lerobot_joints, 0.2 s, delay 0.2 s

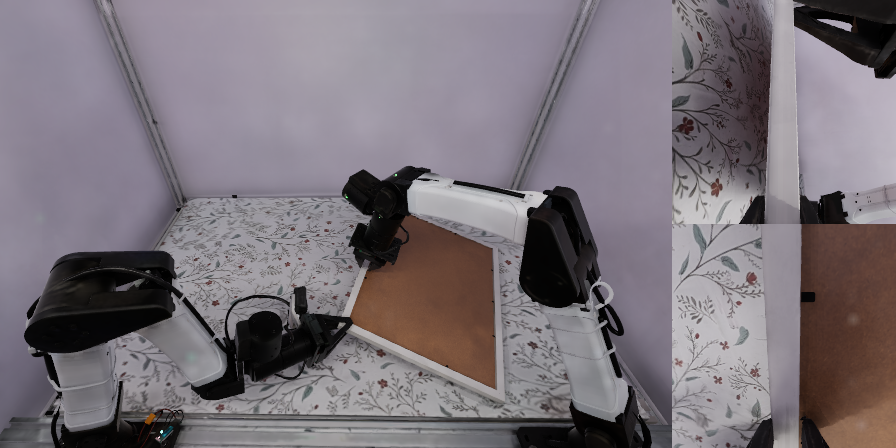R joints 46 125 112 -63 -1 65, 331 -48 111, 18 20 -96, -31 -92 -25, 15. L joints -69 110 28 72 -11 -81, 185 1 91, 52 -84 -17, -8 -24 97, 16. Camera -179 3 650, 77 2 -63, 2 -100 -2
{"right_j1.pos": 46.3, "right_j2.pos": 124.6, "right_j3.pos": 112.2, "right_j4.pos": -62.6, "right_j5.pos": -1.1, "right_j6.pos": 65.5, "right_grip.pos": 17, "left_j1.pos": -69.0, "left_j2.pos": 110.2, "left_j3.pos": 27.7, "left_j4.pos": 72.3, "left_j5.pos": -10.5, "left_j6.pos": -81.2, "left_grip.pos": 18}

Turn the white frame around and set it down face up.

{"right_j1.pos": 46.1, "right_j2.pos": 124.6, "right_j3.pos": 112.5, "right_j4.pos": -62.8, "right_j5.pos": -1.6, "right_j6.pos": 65.3, "right_grip.pos": 45, "left_j1.pos": -69.0, "left_j2.pos": 110.1, "left_j3.pos": 27.6, "left_j4.pos": 71.9, "left_j5.pos": -10.5, "left_j6.pos": -81.6, "left_grip.pos": 0}
